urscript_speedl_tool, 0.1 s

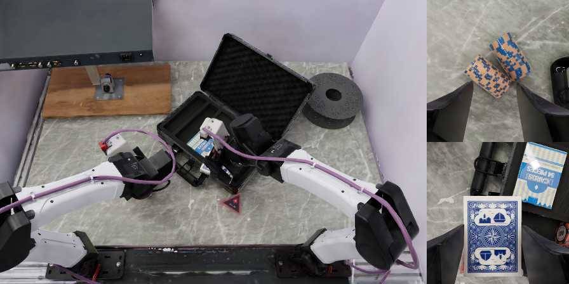R 32 829 425, -65 68 33, 43 -2 90, 64. L -194 860 392, -36 72 59, 77 -13 62, 54. Camera 958, 2 86 51, 100 -2 0

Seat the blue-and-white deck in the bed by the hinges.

speedl(in_tool([0.012, 0.085, 0.021, -0.13, -0.04, 0.05]), a=5) # right
rq_move(108) # right
speedl(in_tool([0.000, 0.000, 0.000, 0.00, 0.00, 0.00]), a=5) # left
rq_move(99) # left
